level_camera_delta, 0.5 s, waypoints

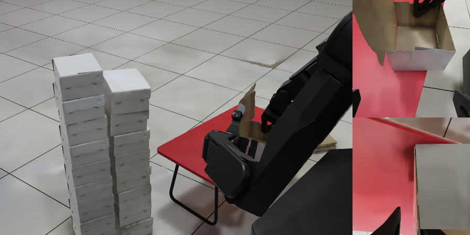R 308 823 1372, -31 94 16, -47 0 -88, 19. L 185 778 1187, 40 56 73, 88 -1 -47, 99. Camera 871, -1 49 87, 100 1 0

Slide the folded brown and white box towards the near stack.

R483505507499500502501 L504498500500500500501
